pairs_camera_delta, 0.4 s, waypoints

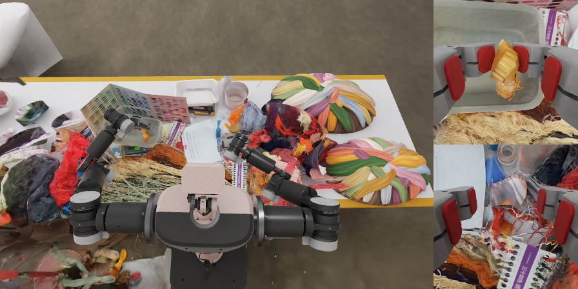R 71 17 1539, -9 12 99, 98 -16 11, 96. L -416 -93 1520, 10 9 99, 98 15 -12, 16. Camera 1473, 1 -46 -89

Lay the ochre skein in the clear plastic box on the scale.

R: position x=+0 y=+0 z=+0 grip=-1 | L: position x=+3 y=+3 z=+26 rotation rx=+0.0 ry=+0.2 rz=+0.1 grip=-1
